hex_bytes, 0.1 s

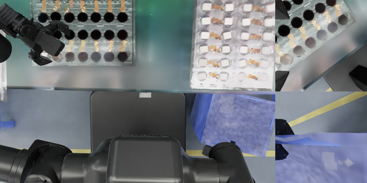R 520 1369 -438, 42 91 -2, 23 -8 97, 14. L -283 942 68, 20 97 -15, -59 -1 -81, 108. Camera 1070, 0 100 -10, 100 0 0

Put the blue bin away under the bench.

83A9057FD7D98057E7FFF80080080080080080000A
